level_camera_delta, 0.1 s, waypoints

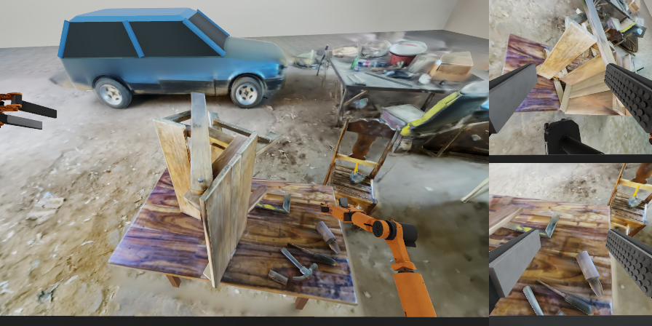R 379 752 572, -3 65 76, 100 3 1, 73. L -498 276 476, 49 65 59, 85 -49 -16, 72. Base. Camera 1061, 0 66 75, 100 0 0

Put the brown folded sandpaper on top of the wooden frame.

R500500500 L500499501501500500500 B505500501
